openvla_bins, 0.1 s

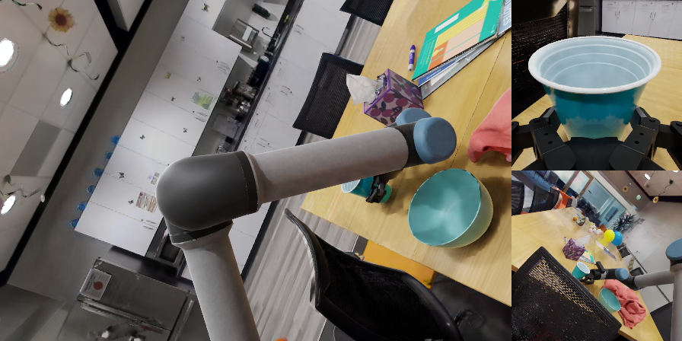R 335 49 920, -2 52 85, 26 -82 51, 75. Camera 568, -89 -41 -21

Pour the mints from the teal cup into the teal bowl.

124 126 127 128 128 128 224
